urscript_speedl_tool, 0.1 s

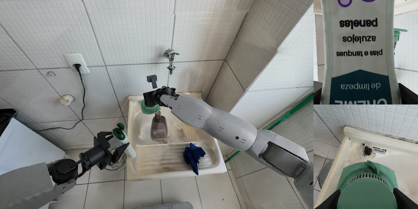R -27 573 468, -34 73 59, 91 10 39, 55. L -143 552 229, 63 37 69, -74 -1 68, 72. Base. Head -5 55. Camera 784, 1 81 59, 100 -1 0

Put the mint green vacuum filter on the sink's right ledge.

speedl(in_tool([-0.014, 0.093, -0.016, -0.16, -0.02, 0.00]), a=5) # right
rq_move(117) # right
speedl(in_tool([0.000, 0.000, 0.000, 0.00, 0.00, 0.00]), a=5) # left
rq_move(165) # left
set_base([0.000, 0.000, 0.00])
set_head([0.00, 0.00])
